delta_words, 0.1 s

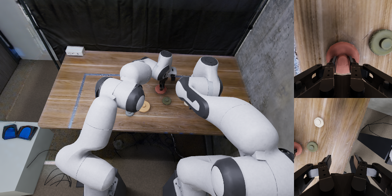R 254 849 522, -3 100 0, 27 1 -96, 51. L 129 1070 791, 0 100 0, 0 0 -100, 25. Camera 1114, 2 84 54, 100 -2 0

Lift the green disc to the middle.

R left 11 down 24 away 27 ccw 9 tipright 1 open 1 L left 22 up 34 near 8 tipaway 0 close 25
